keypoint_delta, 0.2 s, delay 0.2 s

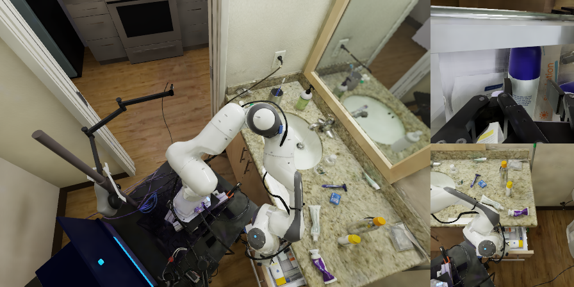R 303 1083 99, 46 89 4, 84 -45 30, 45. Camera 996, 0 85 53, 100 0 0

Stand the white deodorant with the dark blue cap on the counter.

R503514499489504495498504500
